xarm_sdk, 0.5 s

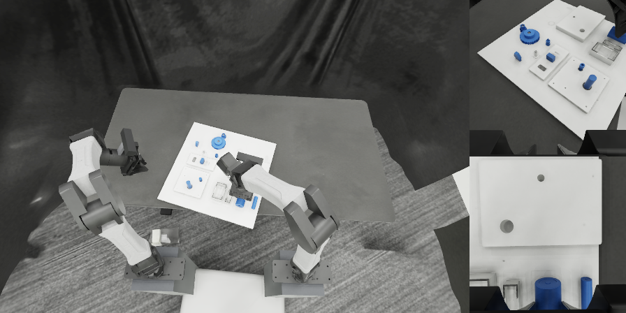R 248 -41 38, 28 -10 -95, -28 -96 1, 29. L 332 322 106, 30 -70 -65, -92 -39 1, 26. Camera -92 -14 961, 49 0 -87, 2 -100 1
right.set_servo_cartesian([248.1, -40.7, 37.9, 179.2, -17.3, -16.0])
right.set_gripper_position(335)
left.set_servo_cartesian([332.3, 321.8, 106.5, 179.5, -49.6, -66.5])
left.set_gripper_position(295)

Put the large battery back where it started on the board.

right.set_servo_cartesian([250.5, -41.1, 38.0, 180.0, -17.6, -16.6])
right.set_gripper_position(0)
left.set_servo_cartesian([332.3, 321.7, 106.5, 179.5, -49.6, -66.6])
left.set_gripper_position(290)
